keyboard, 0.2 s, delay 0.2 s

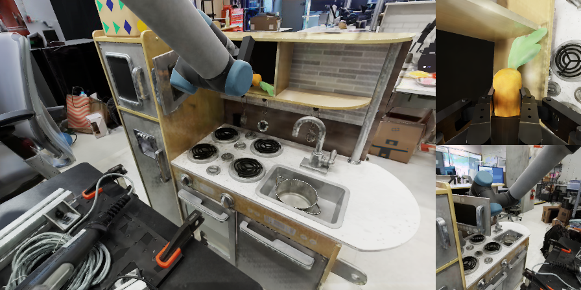R 104 216 751, 58 64 50, -32 75 -58, 28. Camera 571, -3 54 84, 100 5 0

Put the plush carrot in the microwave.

> d1 f1 w1 x28
